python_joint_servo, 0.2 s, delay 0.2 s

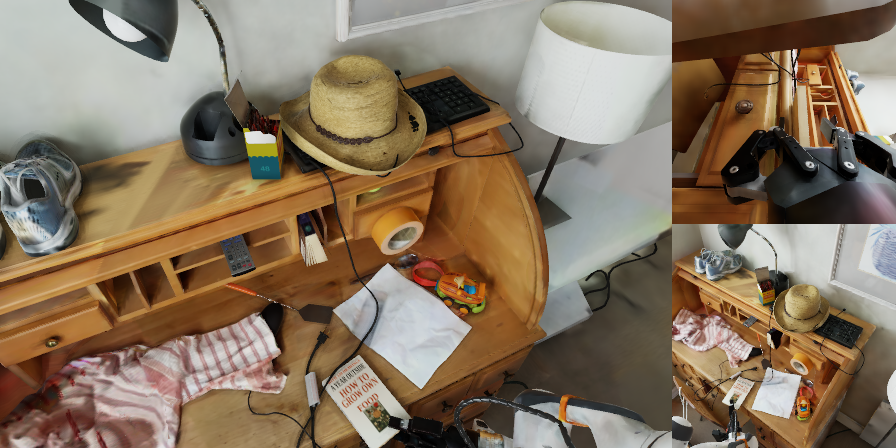R joints -88 64 27 -122 48 111 -78, 384 -115 11, 56 83 0, 0 0 100, 60. Camera 117 89 993, 64 -21 -74, -32 -95 -1
arm.servo_j([-1.530, 1.113, 0.479, -2.137, 0.829, 1.930, -1.355])
arm.gripper.move(0.060)

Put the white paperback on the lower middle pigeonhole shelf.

arm.servo_j([-1.525, 1.117, 0.479, -2.130, 0.823, 1.928, -1.350])
arm.gripper.move(0.015)
